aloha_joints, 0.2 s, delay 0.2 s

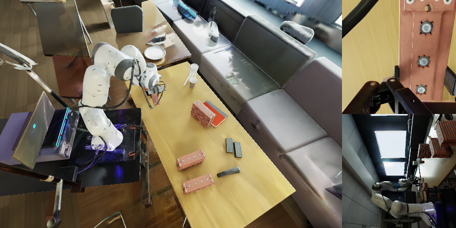R joints 29 27 19 -134 -23 157 -36, 322 391 112, 0 -1 -100, -98 -20 1, 61. Camera 379 -481 1173, 6 53 -84, 100 -10 1
[0.500, 0.475, 0.328, -2.332, -0.394, 2.743, -0.636, 0.69]

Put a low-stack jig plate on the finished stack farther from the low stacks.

[0.336, 0.323, 0.357, -2.492, -0.289, 2.775, -0.710, 0.23]
